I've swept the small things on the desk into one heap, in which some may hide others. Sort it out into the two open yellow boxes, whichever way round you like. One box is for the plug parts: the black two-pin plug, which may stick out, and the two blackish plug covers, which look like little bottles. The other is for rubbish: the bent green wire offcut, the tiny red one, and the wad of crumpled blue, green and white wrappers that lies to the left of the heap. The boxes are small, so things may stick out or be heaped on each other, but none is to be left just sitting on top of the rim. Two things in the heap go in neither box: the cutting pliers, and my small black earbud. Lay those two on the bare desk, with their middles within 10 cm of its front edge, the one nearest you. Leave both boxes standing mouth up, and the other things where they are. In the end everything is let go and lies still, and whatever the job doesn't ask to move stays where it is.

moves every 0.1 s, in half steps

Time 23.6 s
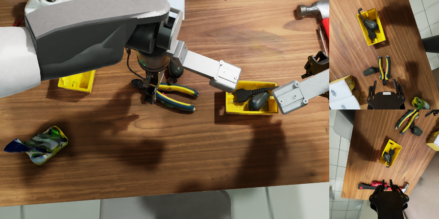C576 R571684307490599514460483590018e620605231 L495698311500600501468501405064e425604279

hold
hold
hold
L502528498
L502554500
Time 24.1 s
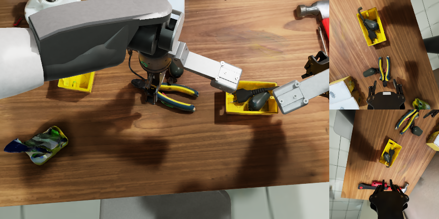C576 R571684307491599514460483590018e620605231 L496701311500600501469501405064e426605279

L500562498
L500554498
L500542498
L500536498
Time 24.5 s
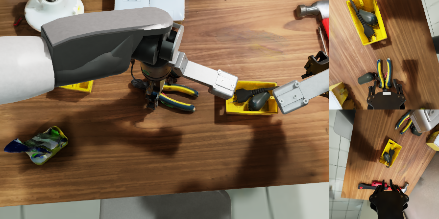C576 R571684307491599514460483590018e620605231 L496710311500600500469500405064e427611281

L500520500500500500460
L500508500500500500460
L500502502500500500460
L500502502500500500460
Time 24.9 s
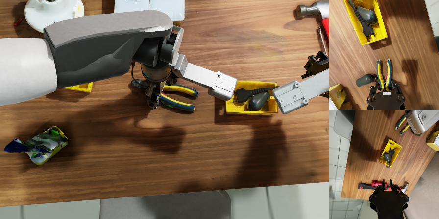C576 R571684307491599514460483590018e620605231 L496712311500600500469500405051e427612281

L500500500500500500460
L500500500500500500460
L498482496
L497462490
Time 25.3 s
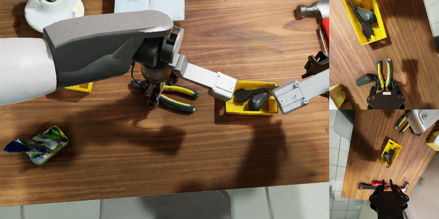C576 R571684307491599514460483590018e620605231 L495711310499600500469500405051e427611281

L498436494
L500418502
L502424506
L502436504
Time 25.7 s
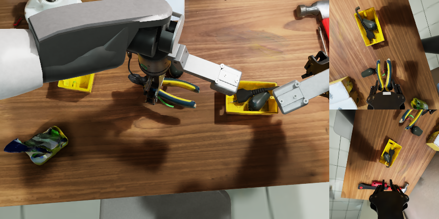C576 R571684307491599514460483590018e620605231 L495698309499600500469499405051e425604279

L500464502
L500482504
L500494500
L500494500
L500494500
L500494500
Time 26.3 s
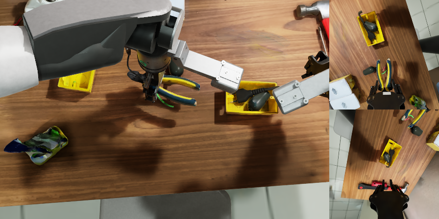C576 R571684307491599514460483590018e620605231 L495695309500600500469500405051e425602278

L502496500
hold
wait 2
L493500476500502496490
L483500453500502494490
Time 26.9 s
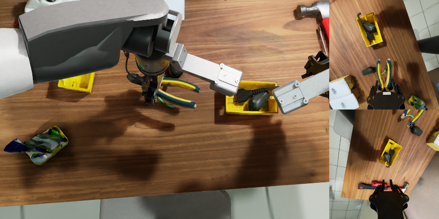C576 R571684307491599514460483590018e620605232 L494694306501600500468500405051e422602277

R484504505500492500523 L477500437500502492490
R468508510500482498523 L476500433502504492490
R460510508498480498516 L476500431500504492490
R456512508498478498500 L476502429500504492490
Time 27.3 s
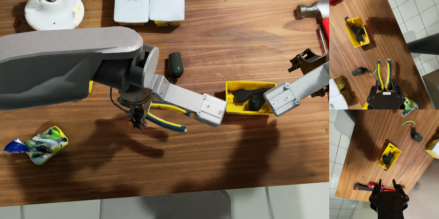C576 R565685308490599513450484585041e617602237 L490694294507600501466503406051e410603273

R452512511498476496500 L476502429500504492490
R449512511498474496500 L476502427497504490490
R449514511498474496500 L476504429499504490490
R449514511498474496500 L476506427500504492490
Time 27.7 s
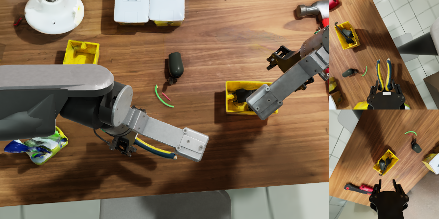C576 R556687311490599510435486575041e612599246 L485694280513599501464505407051e400606267

R451514511498474496500 L478506427498504492490
R443516513498470494500 L481530441498502502490
R435518516498466494500 L481554453499502512490
R452514511498476496500 L490546464499504510490e523504521
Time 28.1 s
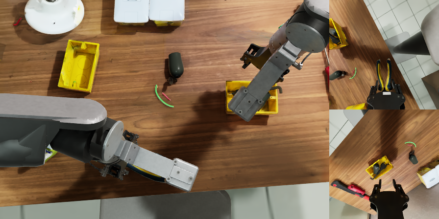C576 R545690314492599507421489560041e603597256 L481700270511599500463504407051e398610266

R452514511498476496500 L497550480499502512490e540504532
R441516515498468496500 L496562496501502520490
R452512511500476496500 L498546496499502514490
R452514511498478496500 L502532494498502506490
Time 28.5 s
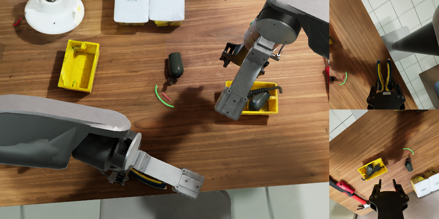C576 R536692316493600505411492545041e595597263 L481709268502600500462501407051e405611271

R441516513498468496500 L500528500
R454514508498476496500e450492531 L500522496e521490511
R452514509498478496500e445492529 L500510496498500502514e521478509
R445516515500470494500 L498502504502500502513
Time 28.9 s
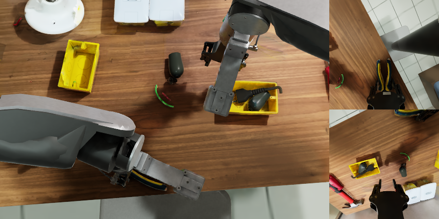C576 R526694319495600503404495528041e585597269 L481712268501600500462500407056e408610273

R454512510500478496500 L500502504502500502511
R454514506498478498500 Le514478505
R449514511498474496500 Le516472505
R450514509498476496500 L496502506
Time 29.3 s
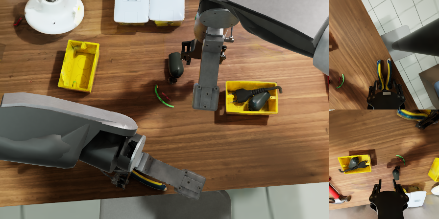C576 R517696322497600502401497511041e575599274 L481712268500600501462500407062e410608274

R460512506498480498500
R466510508498484498500e457500512
R466510506500486498500e456498510 Le516466501
R476508505500488496500 Le520460503
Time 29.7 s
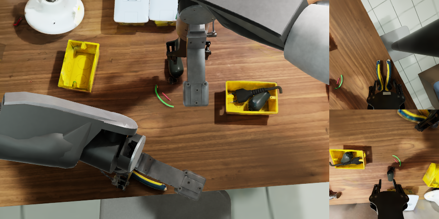C576 R510697323499600501400499499041e567599277 L481712268500600500462500407062e411606274

R482506503500490498500 L496498508
R486508501500492498500
R484508501498492498500
R482506501498492500500 Le516470499
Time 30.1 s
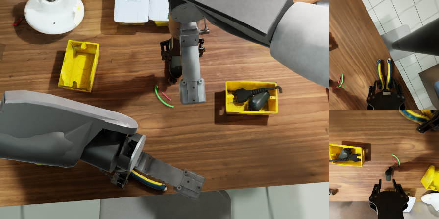C576 R508698324500600501400500493041e563600278 L481712268500600500462500407062e412603274

R482506501500492500500 Le518468501
R486506499500494500500 L498498504
R490504497
R496504498
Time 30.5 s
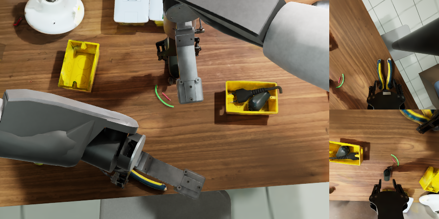C576 R506699325500600501400500490041e562601278 L480712268500600500462500407062e414600274

R496502498
R496502496
R498502498
hold
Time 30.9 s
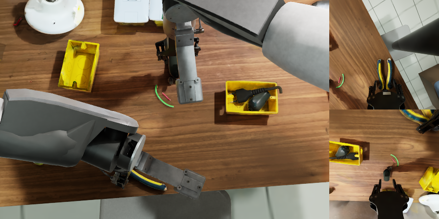C576 R506699325500600501400500490041e561602278 L481712268500600500462500407062e414600274

hold
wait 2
R498528500 L500494500
R498554500 L500486500
R502564496 L500482498
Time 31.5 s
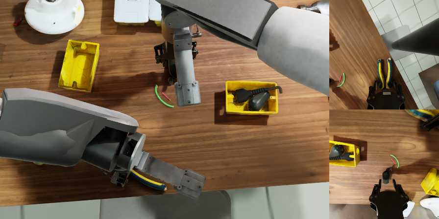C576 R505705325499600501401499490041e560605279 L480711268500600500462500407062e414598273

R504558496498498498500 L502480498
R504544498e502542506 L500478500e501470490
R504536498e506538506 L500476500e503466488
R500520498498502502460 L498474502
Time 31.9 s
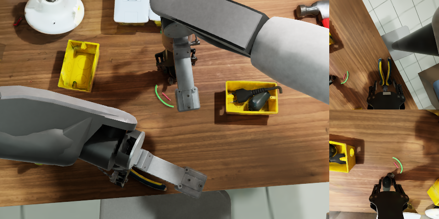C576 R505713324500600500401500488036e560611280 L481706269500600500463500407062e414594272

R502508500500502500460 L500472498
R502500502500502500471 L502468498
R502500502500500500471 L500468500
R502480502500500500471 L500472502
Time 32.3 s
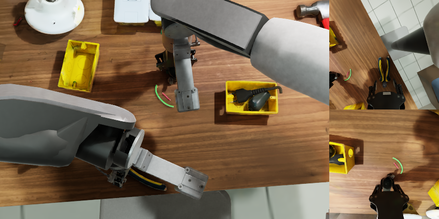C576 R505713324500600500401500489030e560612280 L481701268500600500462500407062e414589269

R502458502 L500474502e501468484
R500442504 L500480500e503470484
R500444504 L498486500
R500454504 L498490496
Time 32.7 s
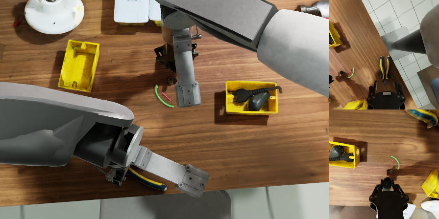C576 R505704324500600500401500489030e561607279 L481697269500600501462501407062e414585267

R502462502 L500492496
R502476502 L500494498
R502480502 L500494498
R502482500 L502494498e504484492
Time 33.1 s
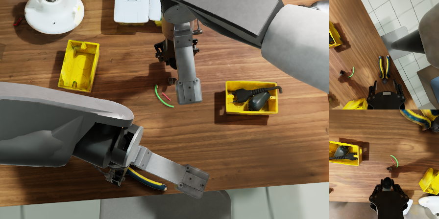C576 R505699324500600500401500489030e562604279 L481696268500600500462500407062e414584266

R502480502 L502492498e506482492
R502482502 L498494500
R500484502 L498496498
R500484500e494476494 L498496496
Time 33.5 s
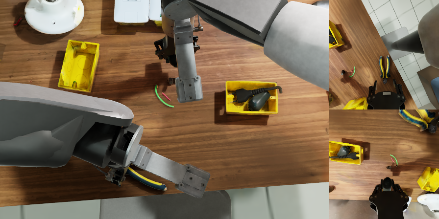C576 R505696324500600500401500489030e562602278 L481695269500600501462501407062e415582265

R502484500e492474494 L500496496
R504488502 L500496498
R502496502
hold
